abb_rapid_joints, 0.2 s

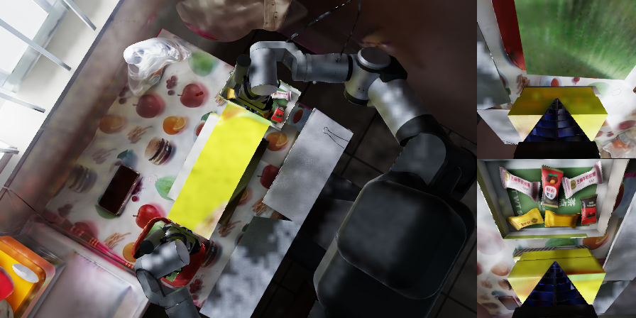R joints -51 -43 33 -79 -67 88 30, 419 -192 117, -1 14 -99, -100 -3 0, 0. L joints -48 58 -42 -87 77 80 -36, 398 236 112, 0 -14 -99, 100 6 -1, 0. Camera 330 31 1302, 4 -6 -100, -86 -51 0
T_ROB_R: MoveAbsJ [-50.7,-43.4,33.1,-79.2,-66.5,88.4,29.5], vmax, fine, tool0;
T_ROB_R: g_MoveTo 0.0;
T_ROB_L: MoveAbsJ [-47.8,57.5,-42.2,-86.8,76.5,79.6,-35.9], vmax, fine, tool0;
T_ROB_L: g_MoveTo 0.0;

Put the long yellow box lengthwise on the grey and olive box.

T_ROB_R: MoveAbsJ [-52.6,-41.5,33.2,-75.8,-66.8,87.6,28.0], vmax, fine, tool0;
T_ROB_L: MoveAbsJ [-49.4,55.7,-42.0,-84.3,77.2,79.7,-34.6], vmax, fine, tool0;
T_ROB_L: g_MoveTo 0.5;
